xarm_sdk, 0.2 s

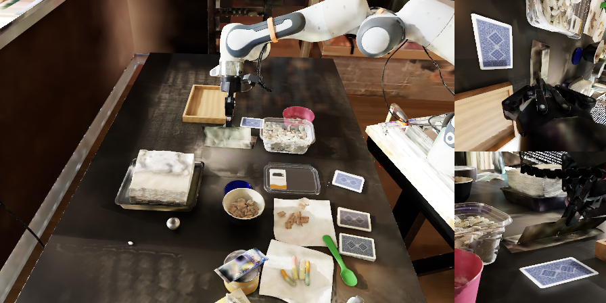R 656 -358 39, 16 51 -84, 26 80 54, 9. Camera 901 649 770, -18 -75 -64, -97 23 0
arm.set_servo_cartesian([656.0, -357.6, 39.1, 147.6, -0.1, 162.3])
arm.set_gripper_position(82)

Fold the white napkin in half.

arm.set_servo_cartesian([657.9, -357.3, 39.4, 147.1, 0.0, 162.0])
arm.set_gripper_position(0)
